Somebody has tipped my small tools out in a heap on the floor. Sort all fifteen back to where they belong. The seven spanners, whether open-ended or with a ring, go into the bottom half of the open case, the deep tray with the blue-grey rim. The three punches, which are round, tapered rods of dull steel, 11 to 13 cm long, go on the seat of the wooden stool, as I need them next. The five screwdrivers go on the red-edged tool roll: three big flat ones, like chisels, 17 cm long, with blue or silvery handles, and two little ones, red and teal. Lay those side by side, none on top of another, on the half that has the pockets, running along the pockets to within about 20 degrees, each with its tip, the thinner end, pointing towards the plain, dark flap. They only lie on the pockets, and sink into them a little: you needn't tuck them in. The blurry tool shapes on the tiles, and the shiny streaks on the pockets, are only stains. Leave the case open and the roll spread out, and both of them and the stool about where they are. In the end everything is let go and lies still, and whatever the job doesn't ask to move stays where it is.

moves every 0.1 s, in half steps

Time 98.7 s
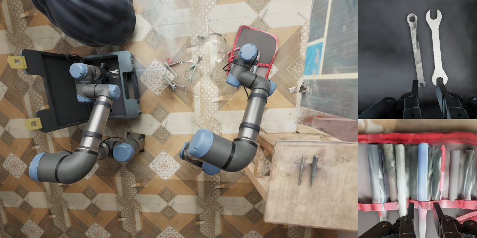C603 R571783284520598496405520522025 L360773268500600499506501600025

L716344509500552500500
L654386493502538500500
L574444493502518500500
L520486498
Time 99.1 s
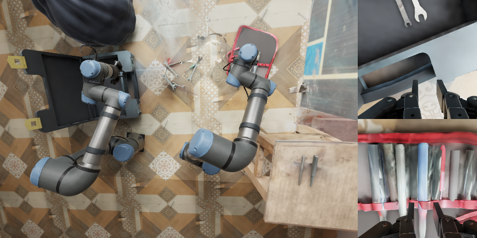C603 R571783284520598496405520522025 L385755268500600500527500596025

hold
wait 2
L518504509500506500500
L565522528500516502500
L630546549501530506500
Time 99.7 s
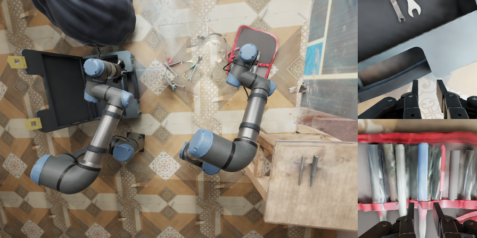C603 R571783284520598496405520522025 L391757271499600500533500595025

L696570558504544509500
L738586547504552511500
L757594527506554509500
L746592503506550509500
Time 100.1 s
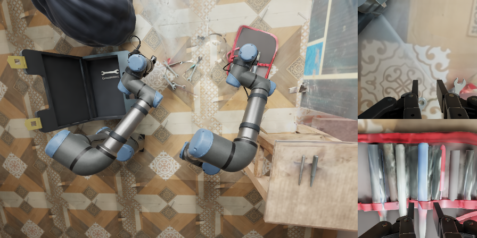C603 R571783284520598496405520522025 L433772278493600504560500580025

L705580487506542507500
L635554483503528505500
L561526490502512502500
L516506497
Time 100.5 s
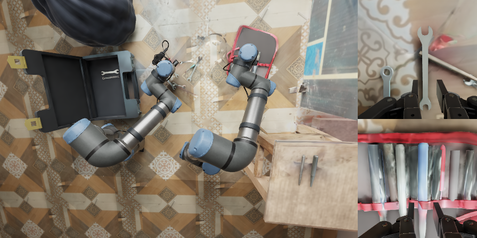C603 R571783284520598496405520522025 L455781276492599508572500570025

hold
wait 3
L498512500
L496524501
L496534503
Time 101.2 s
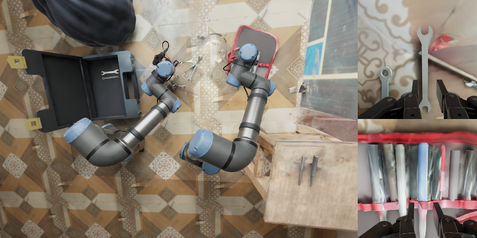C603 R571783284520598496405520522025 L456783276492599508572500570025

L495536503
L495536503
L495536503
L496532503
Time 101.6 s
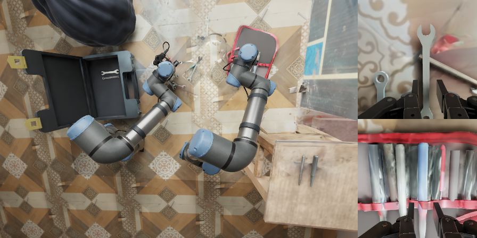C603 R571783284520598496405520522025 L455789277492599508572500570025

L496530503
L496526501
L496518501
L496508501498500500476
